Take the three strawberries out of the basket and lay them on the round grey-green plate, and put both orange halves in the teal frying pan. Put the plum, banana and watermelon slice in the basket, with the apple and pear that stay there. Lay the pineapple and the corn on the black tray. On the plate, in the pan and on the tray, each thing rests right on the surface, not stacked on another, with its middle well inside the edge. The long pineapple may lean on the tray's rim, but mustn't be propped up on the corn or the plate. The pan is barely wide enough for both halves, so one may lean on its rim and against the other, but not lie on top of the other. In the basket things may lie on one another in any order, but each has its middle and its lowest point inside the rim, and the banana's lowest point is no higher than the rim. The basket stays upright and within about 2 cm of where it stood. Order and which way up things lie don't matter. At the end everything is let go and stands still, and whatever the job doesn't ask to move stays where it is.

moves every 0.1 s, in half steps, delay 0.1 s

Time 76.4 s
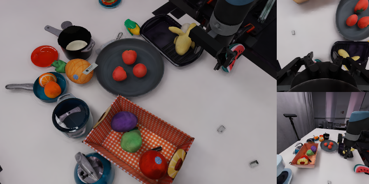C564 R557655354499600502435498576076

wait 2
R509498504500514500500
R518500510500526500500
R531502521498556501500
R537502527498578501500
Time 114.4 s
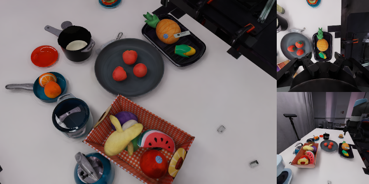C564 R533636400500600500580499560085

hold
hold
hold
hold
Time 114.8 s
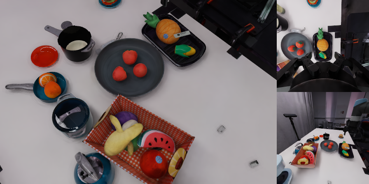C564 R533636399500600500580500560085

hold
hold
hold
hold
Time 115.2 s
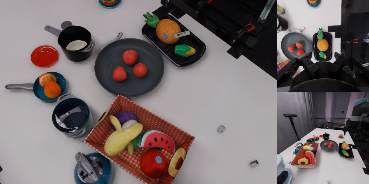C564 R533636399500600500580500560085

hold
hold
hold
hold
